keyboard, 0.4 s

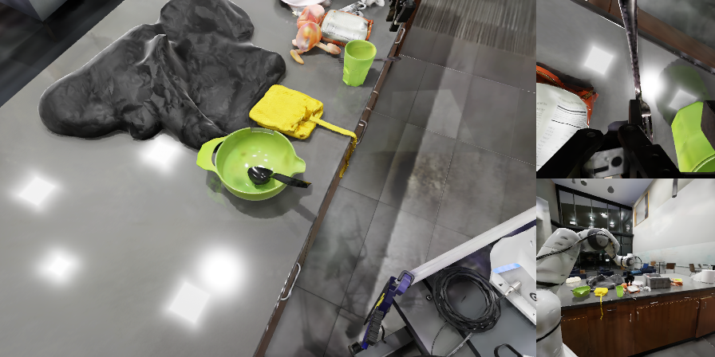R 340 602 865, -7 100 -3, 3 -3 -100, 40. Camera 746, -1 86 51, 100 1 0

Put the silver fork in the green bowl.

> x1
